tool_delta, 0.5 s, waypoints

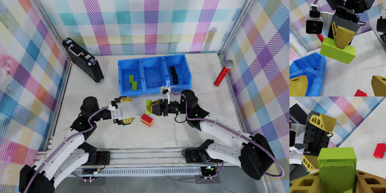R 11 708 342, -99 12 9, 15 71 68, 31. L -73 699 325, 97 11 20, 13 41 -90, 76. Camera 957, -1 87 49, 100 2 0

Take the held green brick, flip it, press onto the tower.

R462566520434445480469 L422513456522448409485
